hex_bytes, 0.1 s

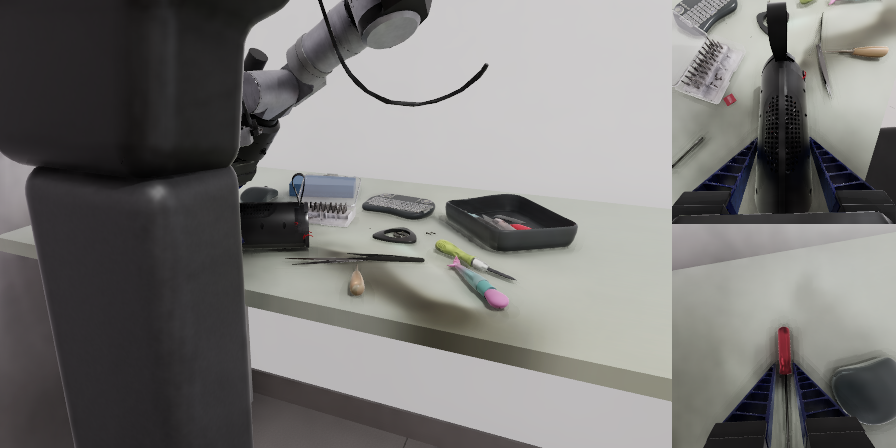R -243 289 970, -53 76 37, 57 0 82, 26. L -150 272 774, 61 79 6, 9 1 -100, 73. Camera 300, 0 32 95, 100 0 0

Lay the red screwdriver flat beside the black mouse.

7FD7FC804800800800B29800800800800800800AEA
